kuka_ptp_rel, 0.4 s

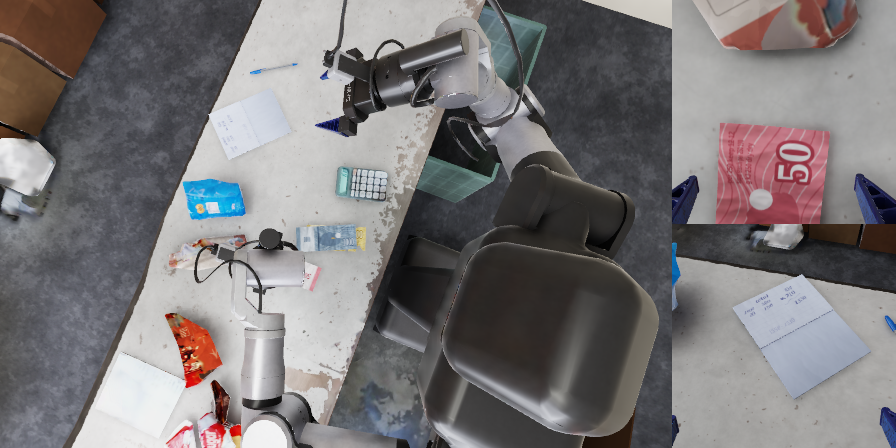R joints -17 -46 -28 -133 -61 90 -82, 436 -310 233, 78 24 -58, 29 -96 0, 103. L joints -83 36 -70 -85 68 82 14, 448 51 38, 25 3 -97, 11 -99 0, 83. Camera 285 -13 921, 4 -10 -99, -93 -37 0

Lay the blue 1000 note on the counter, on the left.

L: PTP_REL {A1 -2.09, A2 -5.85, A3 0.02, A4 -1.31, A5 -1.00, A6 5.40, A7 -15.51}
L: GRIP(83.6)
